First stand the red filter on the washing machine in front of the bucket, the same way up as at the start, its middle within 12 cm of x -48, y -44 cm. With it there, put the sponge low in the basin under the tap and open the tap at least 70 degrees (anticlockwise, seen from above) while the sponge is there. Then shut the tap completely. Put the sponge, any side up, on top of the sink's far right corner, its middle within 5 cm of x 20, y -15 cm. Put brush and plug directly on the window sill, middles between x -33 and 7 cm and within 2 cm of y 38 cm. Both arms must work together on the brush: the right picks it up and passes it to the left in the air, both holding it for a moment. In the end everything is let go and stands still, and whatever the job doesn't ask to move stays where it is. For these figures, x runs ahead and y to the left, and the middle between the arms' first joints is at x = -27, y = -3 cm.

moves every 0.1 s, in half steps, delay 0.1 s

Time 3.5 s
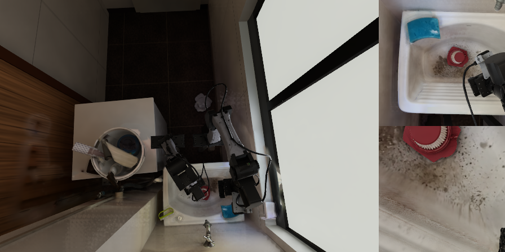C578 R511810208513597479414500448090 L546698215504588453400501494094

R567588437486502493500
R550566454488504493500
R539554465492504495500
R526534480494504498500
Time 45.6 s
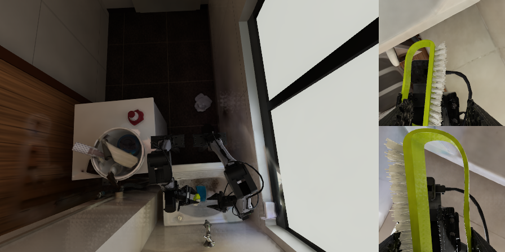C578 R513770197586544475504544590045 L525770191410540484495454411039

R500496500 L498502506
R500496498 L500504504
R500496498 L500504504
hold
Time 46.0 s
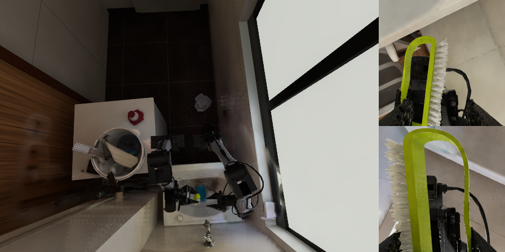C578 R513770197587544475504543590045 L524770192409539485496456410039

hold
hold
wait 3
L496504498496496502500
L490508497494490506500
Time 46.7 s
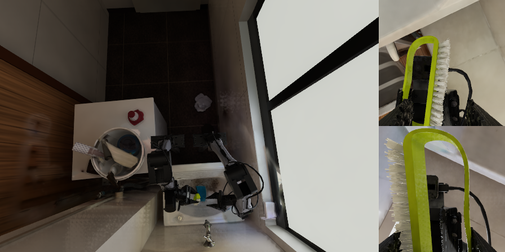C578 R513770197587543475504544590045 L524770192409538485496457410039

L482512493491484511500
L479508480485480513500
L476498466479480511500
L475490458477482508500
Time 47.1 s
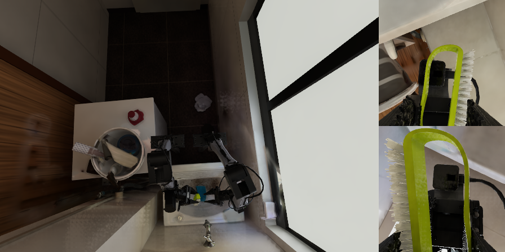C578 R513770197587543475504544590045 L520776197407533481505461408039

L478480448474486502500
L480474442474490500500
L482474443476492498500
L484474447478494498500
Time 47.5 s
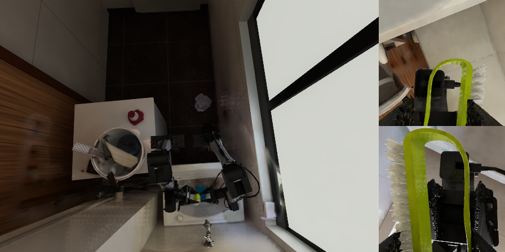C578 R513770197587543475504544590045 L514778196408530475511460409039

L487472453480496499500
L489470455480496499500
L489468459480498499500
L489468463480498499500
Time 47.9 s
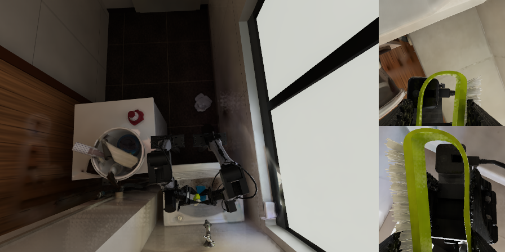C578 R513770196586544474504544590045 L511780193408529474513459410039

L491468465480498497500
R502498504 L491466465480500497500
R504498504 L492466467480500497500
R504498504 L494466467480500497500
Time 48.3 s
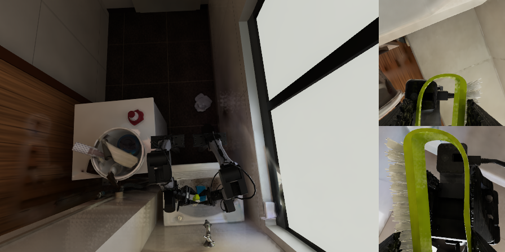C578 R512770196585545473505544589045 L510780192408529473514460409039

R506498504 L496466470480500497500
R506498504 L496466470480502497500
R506498504 L496466472480502497500
R506498504 L496466472480502497500
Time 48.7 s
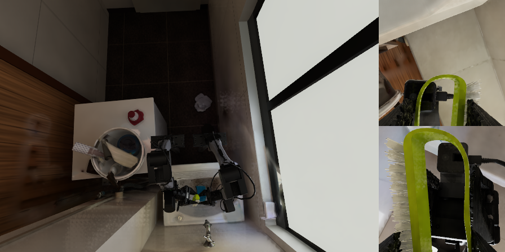C578 R512770196585545473505544589045 L510780192408529472515461409039

R506498504 L496466472480502497495
R504500506 L496470474480502497495
R503506510506498498500 L495476480484502499490
R503510514508498499500 L495484488488502501490
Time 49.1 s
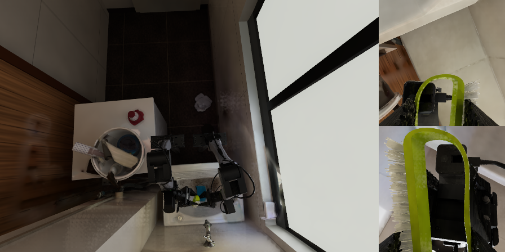C578 R512768194585543471506548587045 L510778190409530471514457411034

R505512516510496499500 L495486492492502503490
R505512516510496499500 L494490498496502504490
R505512516510496499500 L496490500498502504490
R505510514508498499500 L496492502498502504490
